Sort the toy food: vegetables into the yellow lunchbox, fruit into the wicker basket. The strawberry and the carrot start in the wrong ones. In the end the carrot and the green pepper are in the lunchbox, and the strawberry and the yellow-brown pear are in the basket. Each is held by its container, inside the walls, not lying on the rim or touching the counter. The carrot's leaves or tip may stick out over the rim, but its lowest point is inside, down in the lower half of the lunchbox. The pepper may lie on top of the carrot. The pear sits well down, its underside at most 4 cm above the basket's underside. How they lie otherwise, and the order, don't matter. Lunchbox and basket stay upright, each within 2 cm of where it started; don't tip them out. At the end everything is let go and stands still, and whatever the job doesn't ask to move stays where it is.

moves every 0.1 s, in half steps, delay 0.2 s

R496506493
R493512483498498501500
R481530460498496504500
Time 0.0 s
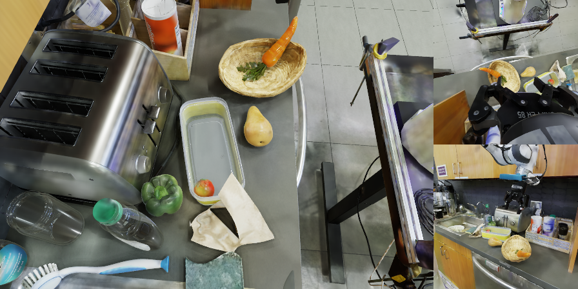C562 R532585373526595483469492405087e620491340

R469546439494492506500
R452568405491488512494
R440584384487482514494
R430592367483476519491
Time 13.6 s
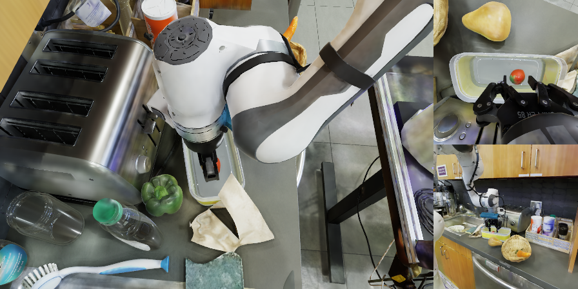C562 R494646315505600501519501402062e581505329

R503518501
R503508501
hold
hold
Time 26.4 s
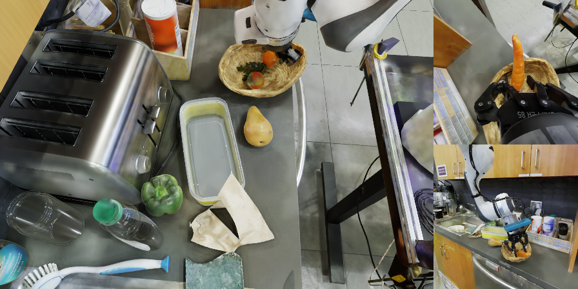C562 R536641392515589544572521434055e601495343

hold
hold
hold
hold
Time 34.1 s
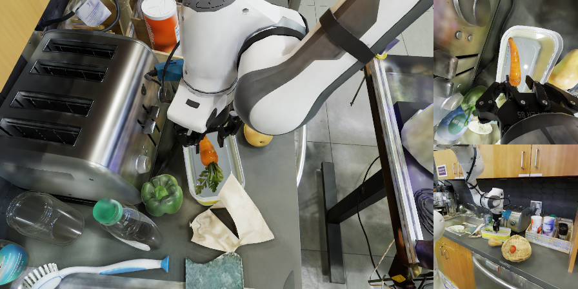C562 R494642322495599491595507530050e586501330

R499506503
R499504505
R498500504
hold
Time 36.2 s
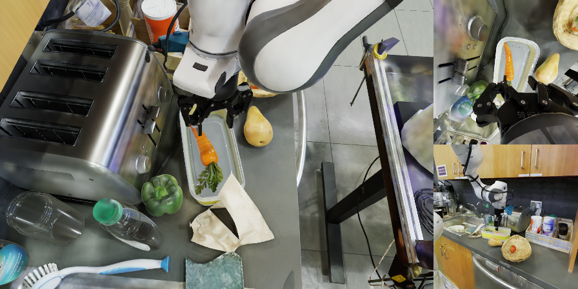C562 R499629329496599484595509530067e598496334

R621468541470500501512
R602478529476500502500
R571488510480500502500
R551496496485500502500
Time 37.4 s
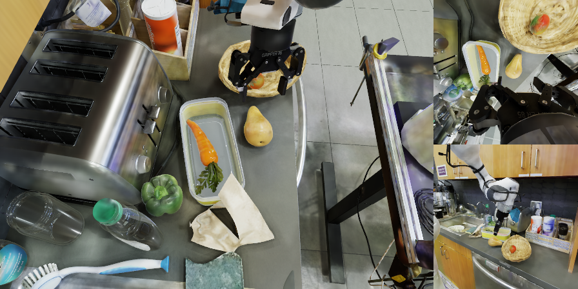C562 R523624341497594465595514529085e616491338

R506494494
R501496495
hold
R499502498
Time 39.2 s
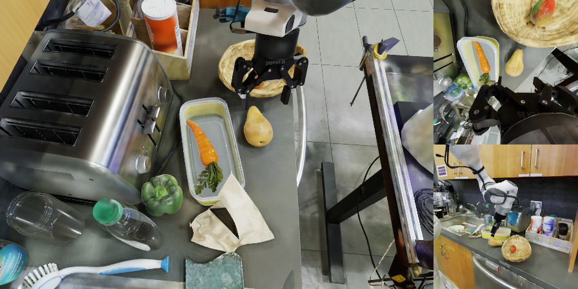C562 R524630336495592460596515523085e613492338

R490568487
R490552490
R485544490
R483536491
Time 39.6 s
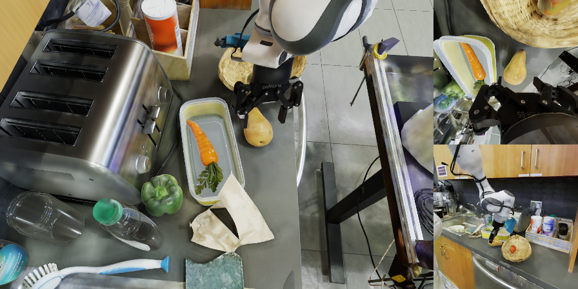C562 R524640334496592461597514522085e604494337

R482534492
R484524496
R486516499
R487510501
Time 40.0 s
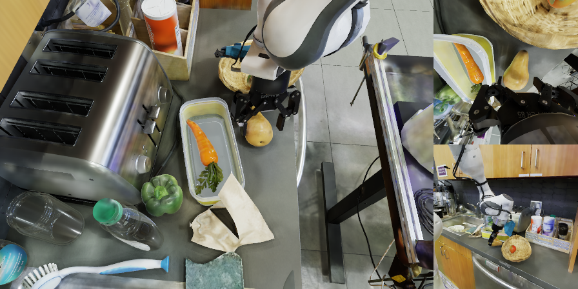C562 R524645332496592461597514522085e600495336

R487504501
R487504501
R491502501
R494504501
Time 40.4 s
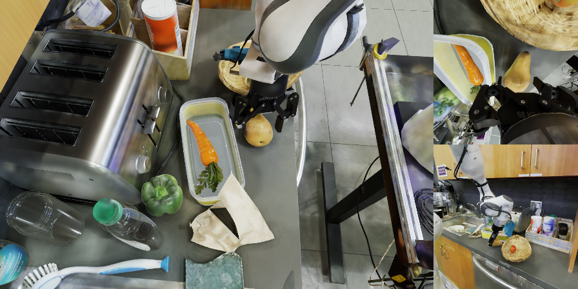C562 R523646332495592462596514522085e598496336

R498502504
hold
hold
hold
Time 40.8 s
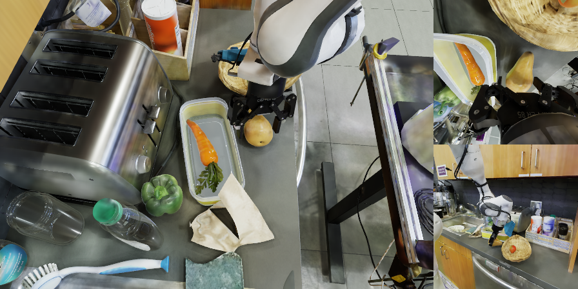C562 R522646332495593462596515523085e597496336

hold
hold
hold
hold
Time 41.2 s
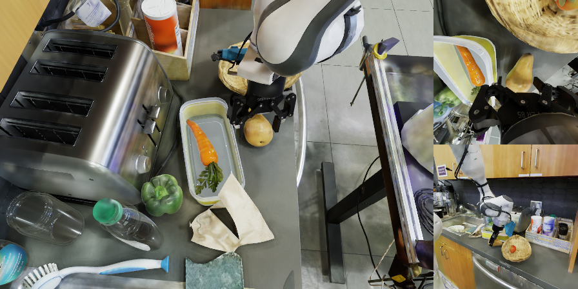C562 R522647332495593462596515523085e597496336

R501498497500500500460
R502498499500500500460
R502498499500500500460
R502498499500500500460
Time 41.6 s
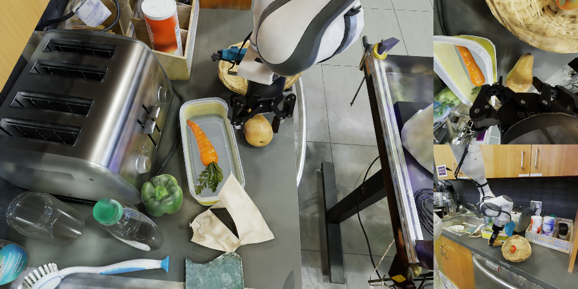C562 R522647332495592462596515523076e597496336

R504500500499500498460
R504502500499500498460
R504502500499500498460
R504502500
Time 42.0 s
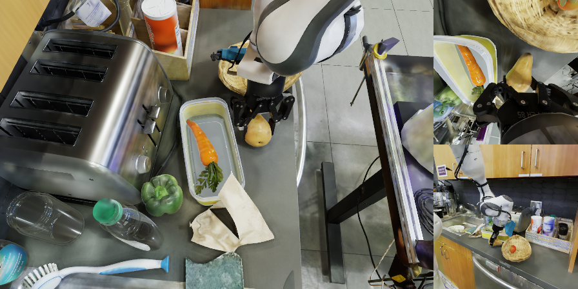C562 R522646332494592462596515523063e597496336

R503500498
R503500498
R503500498
R504492500
R505482501
R507452505
R508424509502502499490
R507394524511504498490
R511374535517508497490
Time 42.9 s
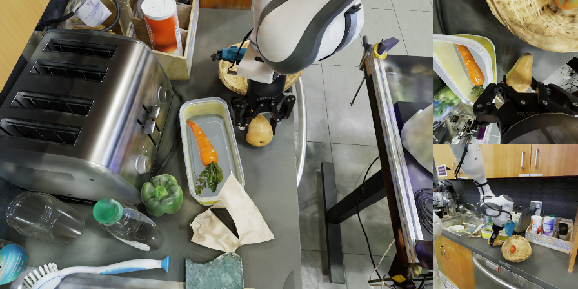C562 R522644332496592462596514524063e600495337

R516378560525510495490
R524388581531514494490
R528408616540516493490
R529426642548520491490
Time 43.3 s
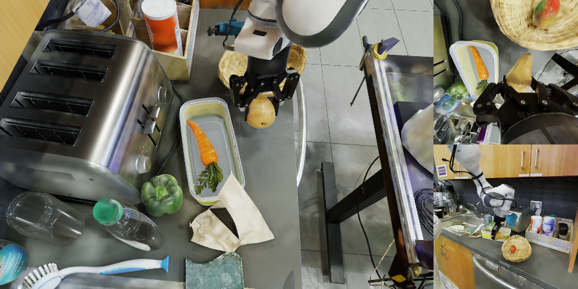C562 R522631338499595470597509523063e610492337

R529446659551520489490
R526458665554522490490
R519472653548518491490
R513482638543516494490
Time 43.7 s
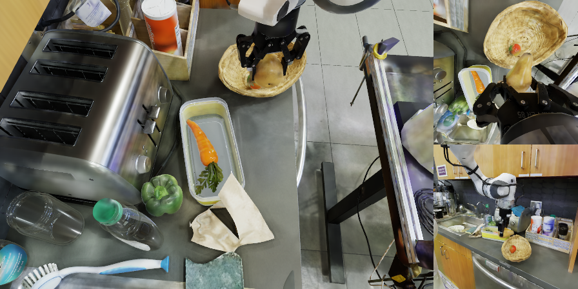C562 R527622360503600493599498516063e620491338

R507490612533512497490
R500498592524510498490
R493506564516506500490
R487510545513504502490
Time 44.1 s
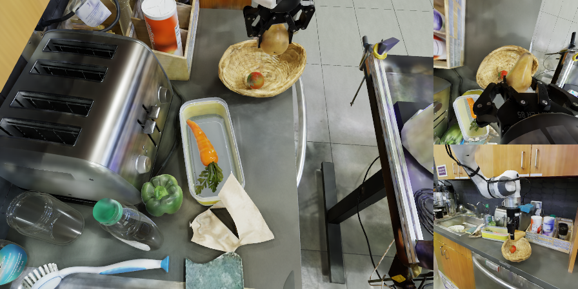C562 R532620380507599512599492509063e621491339

R483508526509502504490
R479504515507502505490
R478500510506502506490
R477498509506502506490
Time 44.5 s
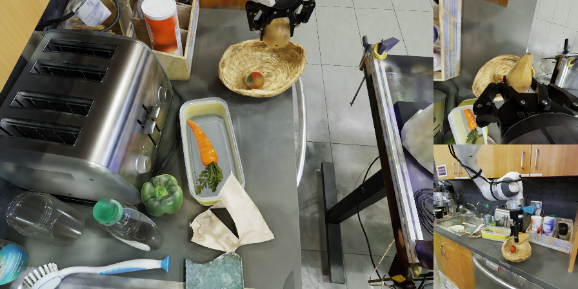C562 R534621386510598516599489506063e619491339

R477496509506500506490
R477496509506500506490
R481498507
R486500504
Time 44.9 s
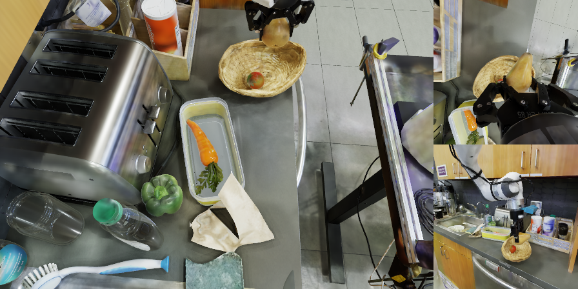C562 R532621387509598518599490506063e619491340

R491500501
R496500498
hold
hold
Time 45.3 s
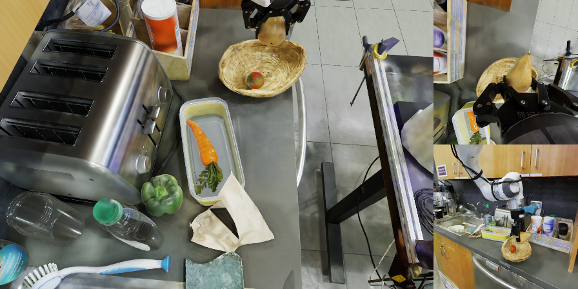C562 R531621388507598519599491505063e618491340

hold
hold
hold
R503508498498504501490
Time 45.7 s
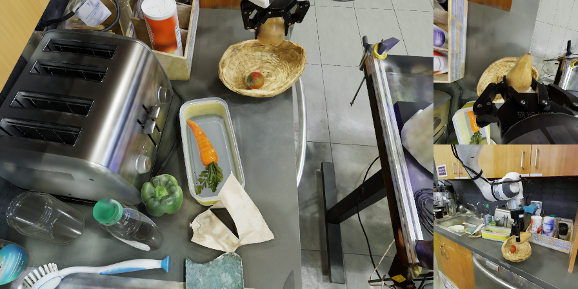C562 R530621387507598519599491506063e618491340

R505518497497506502490
R507542492491516505490
R510566485484526509490
R512588481484526509490
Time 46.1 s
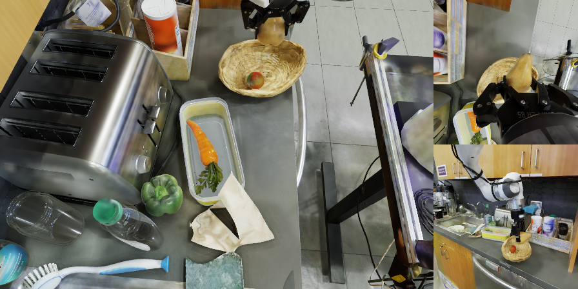C562 R531622388507598519600492504063e617491340

R514600480487520505490
R511594482490514503490
R508582482492508502490
R504562486495506503490
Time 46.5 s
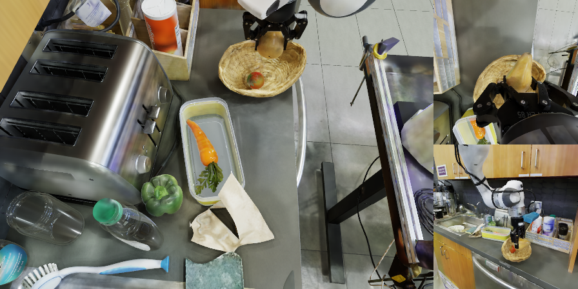C562 R532635386506599513600495494063e610493343

R503546489497504502490
R504526491
R503514494
R503504494497502502520
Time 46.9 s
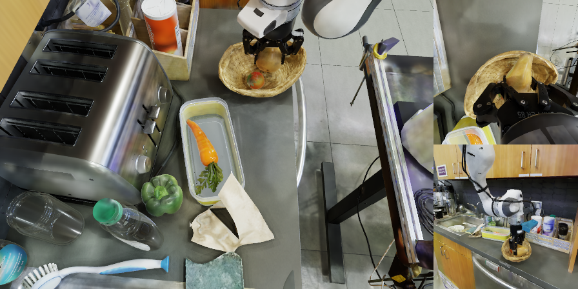C562 R532642385506599512600495493063e604494345

R503502494497502502520
R503500494497502502520
R503500494497502502512
R503500494
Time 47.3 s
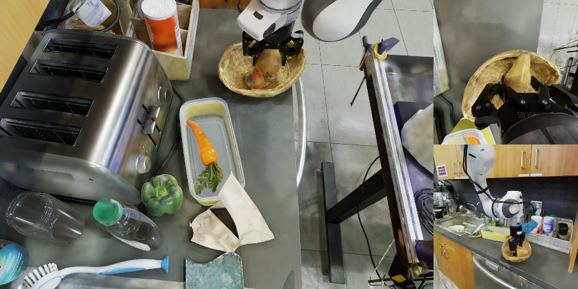C562 R532643385506599512600495493075e603495345

R504500495
R504500495
R503500498
hold
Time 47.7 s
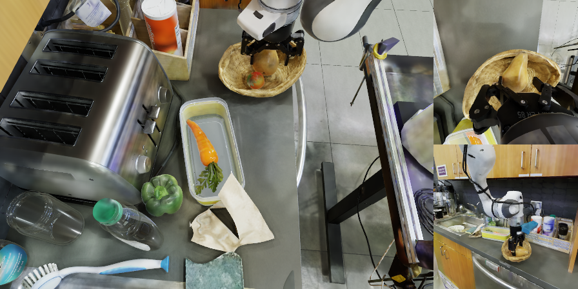C562 R533644385505599511599496491083e603495345

hold
hold
hold
hold
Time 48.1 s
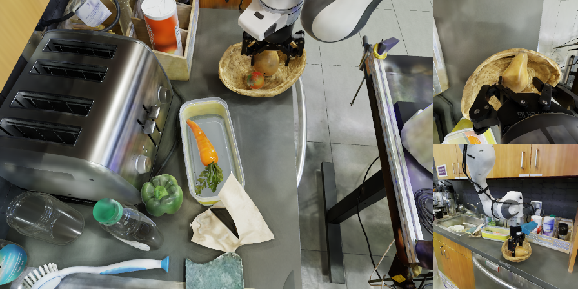C562 R533644385505599510600496492083e603495345

hold
hold
hold
hold
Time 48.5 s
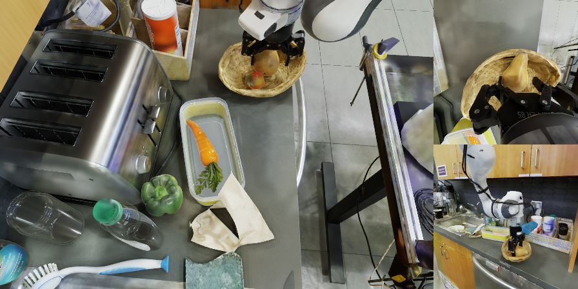C562 R533643385505599510600496492083e603495345

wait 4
R499490498
R498480497
R493466492500504500500
R493454488500508500500
R482448464498514501500
R471448443498520504500
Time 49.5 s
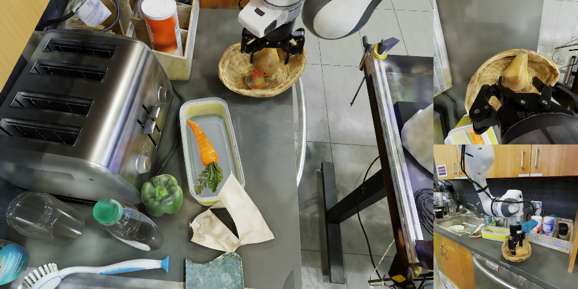C562 R532641384503599510600497492083e606494344

R454450409496532505500
R441454382495542507500
R428456359492554509500
R420456350490564510500
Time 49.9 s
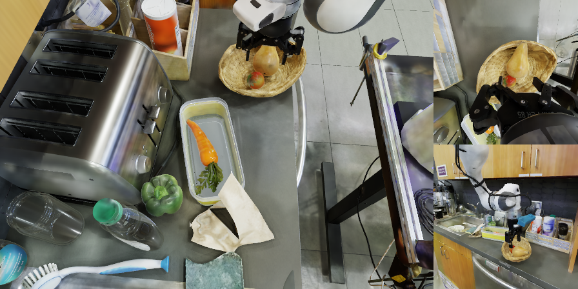C562 R526633374500600508598501480083e610492341

R416456347485572511500
R412458348485576511500
R410458349483580510500
R408462350482580508500
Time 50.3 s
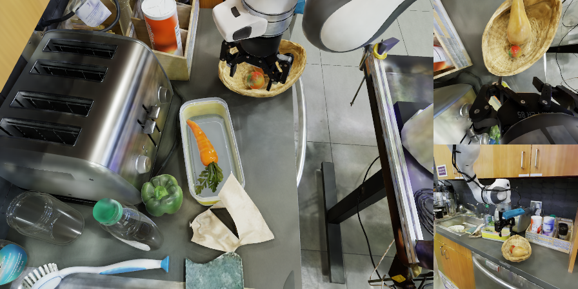C562 R516628354494600503589506454083e612492337

R406464349478580506500
R403470348477578504500
R399478350478572501500
R399484353478568501500
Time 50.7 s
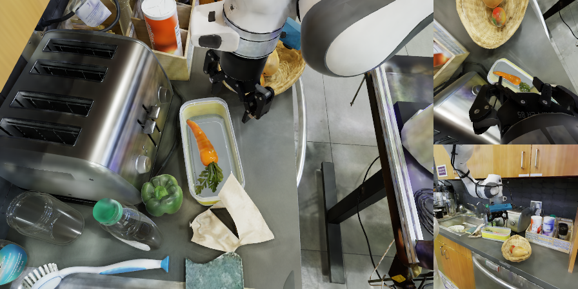C562 R502619329485599496561506421083e610492333

R403492364481558499500
R408496377483550498500
R419502399486538496500
R426506416489530497500
